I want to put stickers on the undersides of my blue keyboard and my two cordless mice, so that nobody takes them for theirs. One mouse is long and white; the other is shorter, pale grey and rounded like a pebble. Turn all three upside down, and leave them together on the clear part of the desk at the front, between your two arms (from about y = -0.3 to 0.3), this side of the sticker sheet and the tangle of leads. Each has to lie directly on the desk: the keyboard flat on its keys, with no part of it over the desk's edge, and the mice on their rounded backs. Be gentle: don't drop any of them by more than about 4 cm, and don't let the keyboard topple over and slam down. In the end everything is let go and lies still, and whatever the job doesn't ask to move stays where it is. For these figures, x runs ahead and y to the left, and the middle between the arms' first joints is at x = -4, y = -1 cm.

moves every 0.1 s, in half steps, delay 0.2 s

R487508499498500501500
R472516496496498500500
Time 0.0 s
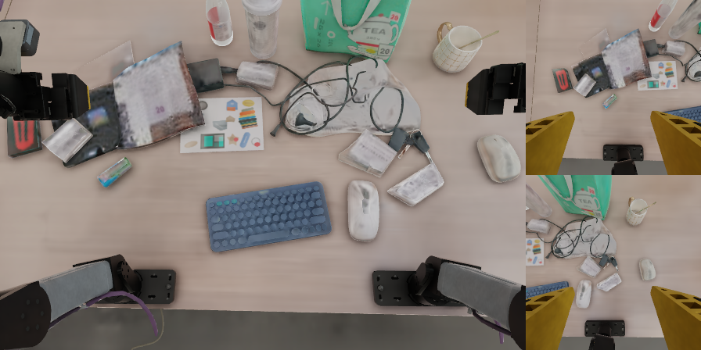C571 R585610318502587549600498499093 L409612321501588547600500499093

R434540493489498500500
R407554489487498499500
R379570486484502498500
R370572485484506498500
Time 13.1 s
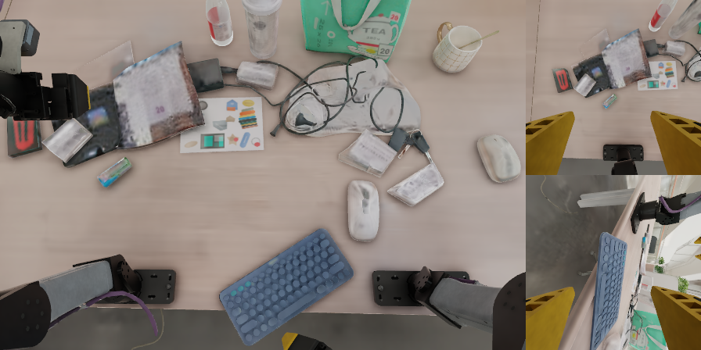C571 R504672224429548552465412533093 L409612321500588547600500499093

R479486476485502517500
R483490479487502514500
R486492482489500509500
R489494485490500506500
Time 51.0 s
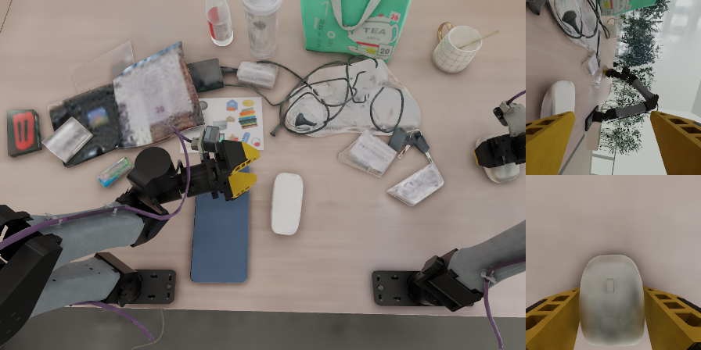C571 R628685324494597523598500522065 L489649305596511526508401512092

L498452494522504486500
L498458496519502488500
L499468498516502491500
L500480500510500494500
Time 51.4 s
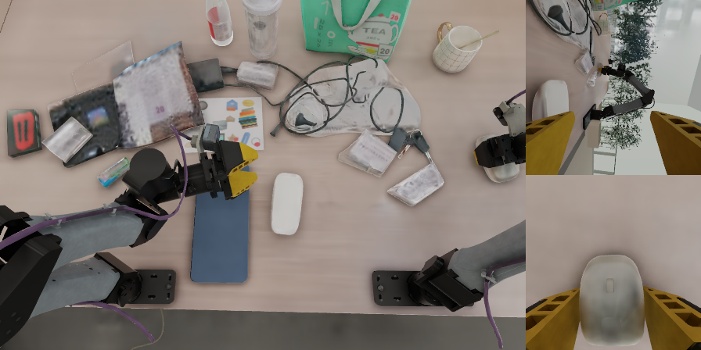C571 R628685324494597523598500522065 L489645304597505524504400506092

L501492502
hold
L499506503
L499508503
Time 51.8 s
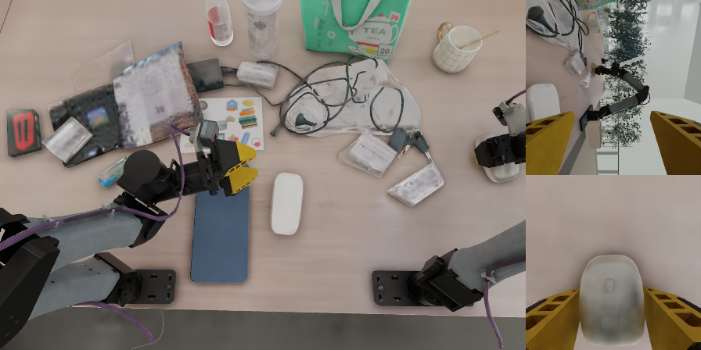C571 R628685324494597523598500522065 L489641304597499523499400500092

L501508502
L501508502
L501508502
L501506502
L501506502
L501506502
R503486501 L501506502
R503474503 L500506500
R507438506 L500506500
R510402509 L500506500
R503362516506502500490 L500506500
R490340517512506497490 L500506500
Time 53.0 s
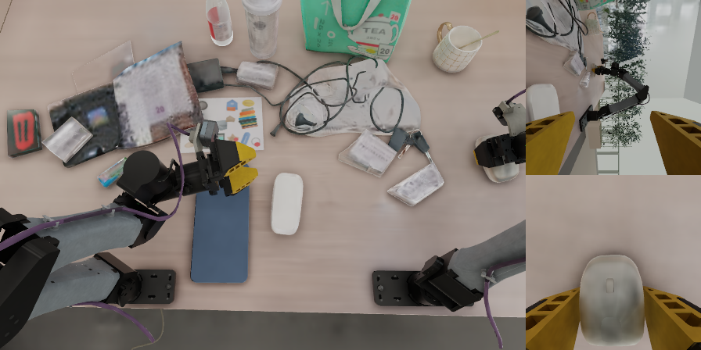C571 R628684324493597522598502522065 L489641304597499523499400500092

R446352521519514505490 L500506500
R409372527528522514490 L500504500
R364402538540530529490
R337428545548538543490
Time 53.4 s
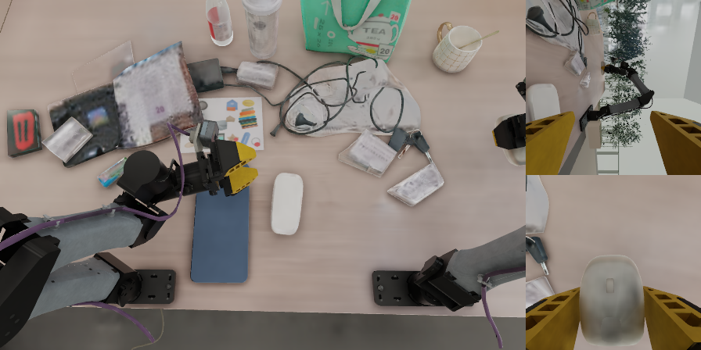C571 R626664328497596529598497519065 L489641304597500523500400500092

R322446542554538557490
R327442553559538564490
R336436558559534573490
R337430562557528578490
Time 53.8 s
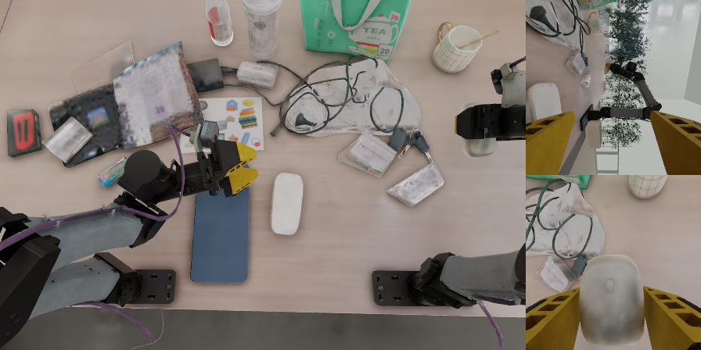C571 R599657330485588545599514506065 L489642304597500523500400501092

R337430562551518585490
R338428557543510588490
R335424552534500592490
R335416546531492593490
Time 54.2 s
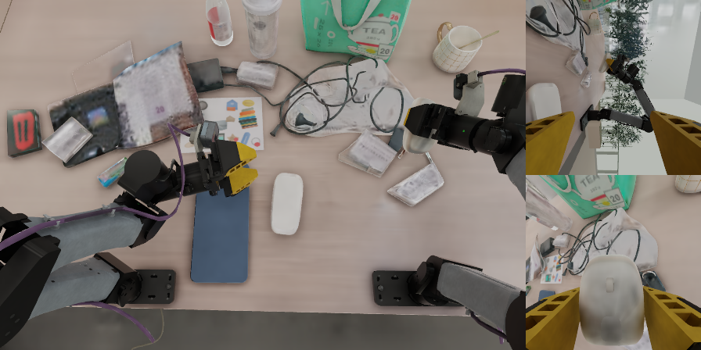C571 R571656332463570561588548499065 L489642304597500523500400501092

R330412530522484595490
R328416518513476594490
R330422489501466591490
R333418464496460588490
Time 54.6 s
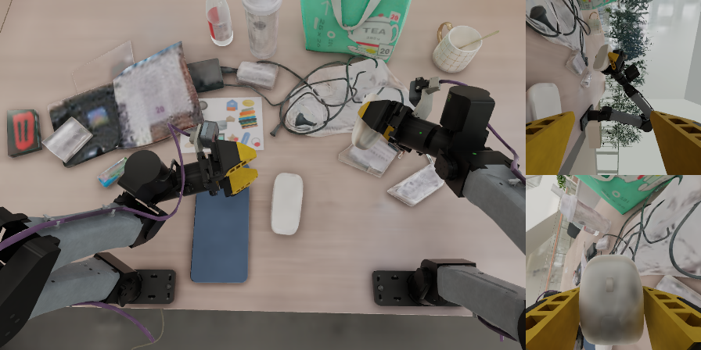C571 R543654334435546561560580503065 L489642304597500523500400501092

R354414437493456581490
R372414423492454575490
R413418437497464560490
R442424450502472545490
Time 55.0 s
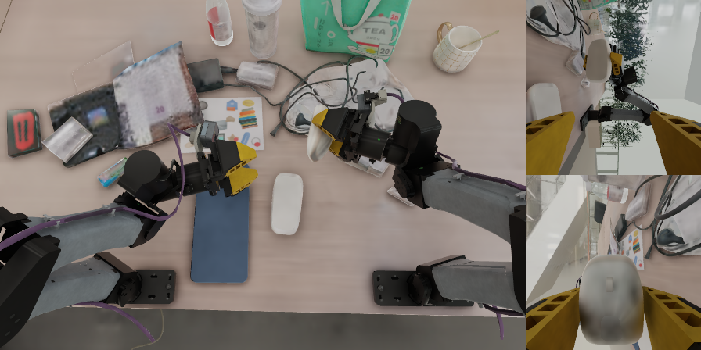C571 R517652325412524541525597497066 L489642304597500523500400501092

R473432477511484530490
R490444491516492522490
R497460499514496513490
R498470501513498510490
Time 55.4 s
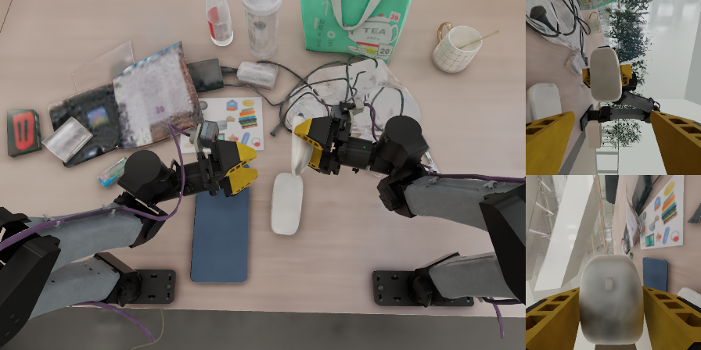C571 R507647318405509529506599492066 L489642304597500523500400501092

R498474501514498507490
R498476501514498507490
R498480501513498505490
R499482503510500504490
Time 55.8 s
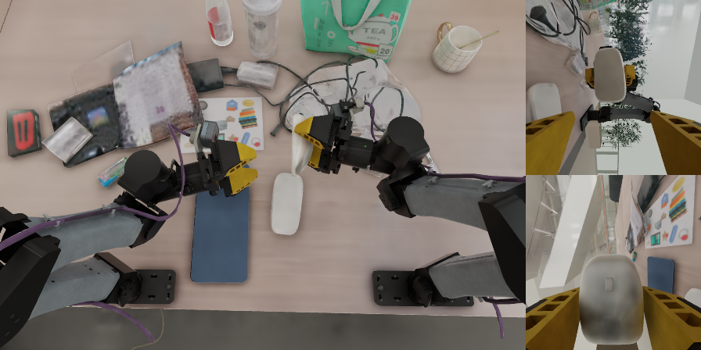C571 R507645317404506528504600493066 L489642304597500523500400501092

R501486502508500503490
R501490502505500502490
R501494502
hold
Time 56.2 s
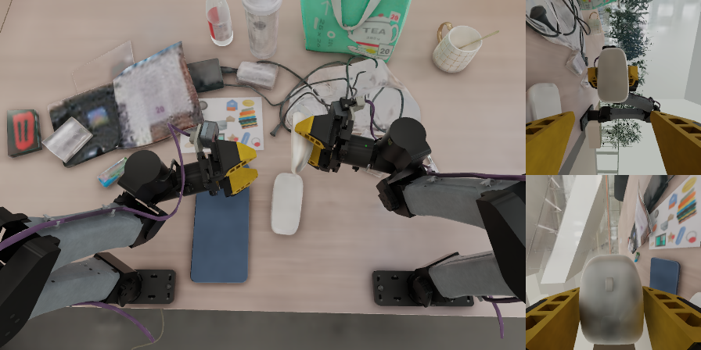C571 R507643317404502527502600497066 L489642304597500523500400501092

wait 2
L517500504
L531498507
L558498515
L580494525
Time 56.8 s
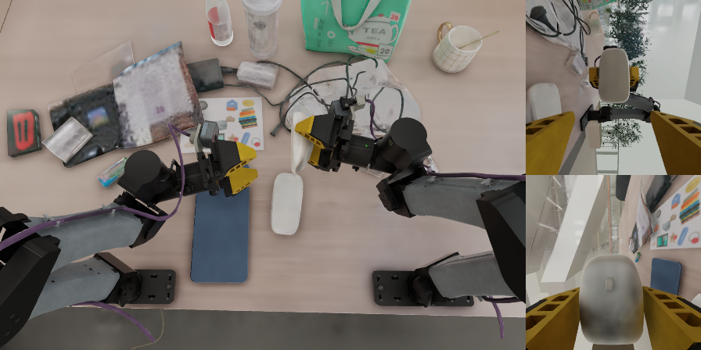C571 R507642317404502527501600498066 L489642304597501523500400501092

L586488533
L581486538504494498500
L571486535506492498500
L566492533504492498500
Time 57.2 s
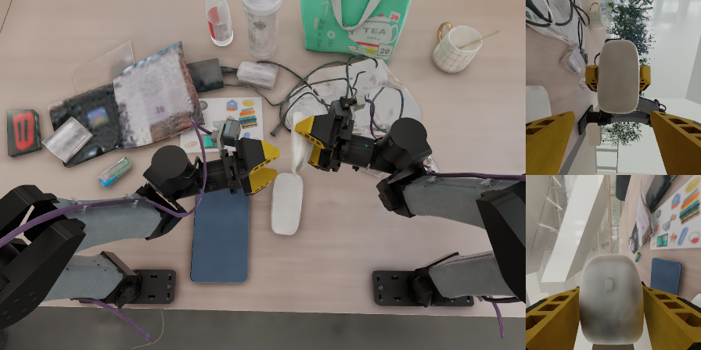C571 R507642317404502527501600498066 L500643305598502521502400503092

L552500526502494499500
L540504522
L527502517
L519498514
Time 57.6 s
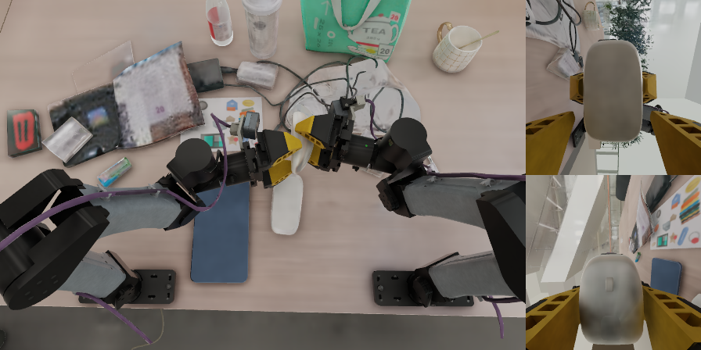C571 R507642317404502527501600498066 L509642308598501522501400501092

L515498509
L515498509
L514498507
L514498507
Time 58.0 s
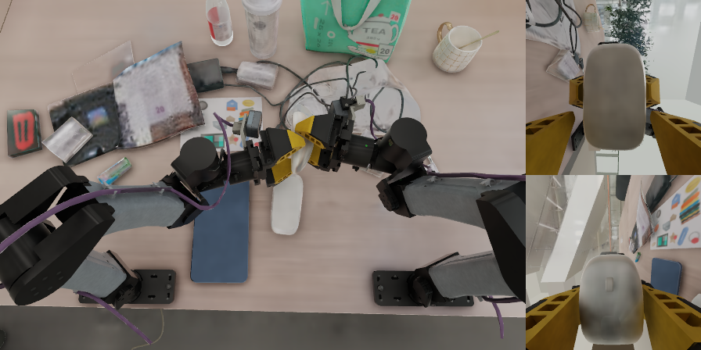C571 R507642317404502527501600498066 L510642309597501523501400501092

L511498506500500500460
L506500504500500500460
L503500503500500500478
L503500501500500500485
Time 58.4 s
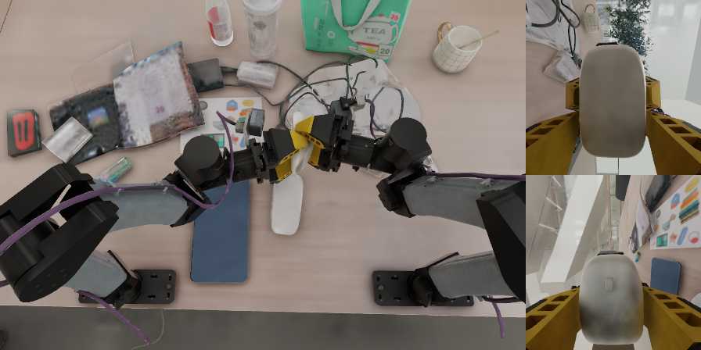C571 R507643317404502527501600498066 L511642310597501523501400501072

L503500501500500500485
L503500501500500500485
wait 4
R498500501500500500528
R498500501500500500528
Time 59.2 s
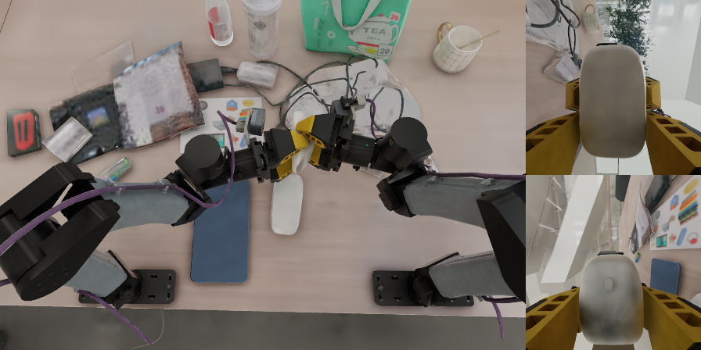C571 R507643318404502528501600498066 L512642310597501523500400501068

R497500499500500500520
R499504498 L497496499
R499504498 L496494500
R502504499 L496494500
